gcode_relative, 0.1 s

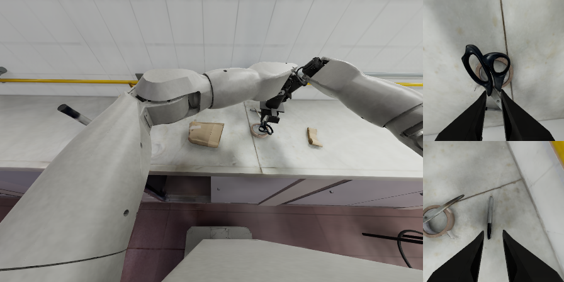R 758 -289 95, 18 46 -87, 93 -36 0, 35. L 610 -209 81, 2 1 -100, 23 97 1, 27. Base. Head 0 52. Camera 159 60 497, 60 0 -80, 0 -100 0

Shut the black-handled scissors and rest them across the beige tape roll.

T1 G91 G1 X0.0 Y0.0 Z0.0 A0.0 B0.0 C0.0 S36.4
T2 G91 G1 X0.1 Y-0.5 Z-10.0 A-0.2 B-0.1 C-0.1 S21.4
